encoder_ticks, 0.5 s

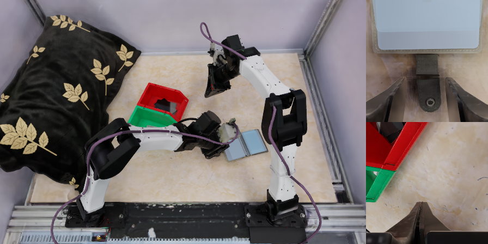R joints 17 121 107 -52 -29 10, 426 -91 138, 20 57 -80, 26 -81 -52, 0. L joints -58 118 73 -4 11 14, 244 -125 26, 17 -64 -74, -97 -26 0, 36. Camera -161 -34 953, 49 4 -87, 0 -100 -4
2236,3424,3267,1456,1723,2165,0,1391,3395,2884,1998,2174,2202,36

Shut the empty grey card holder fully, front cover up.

2079,3423,3221,1321,1597,2074,0,1391,3399,2869,2005,2174,2203,0
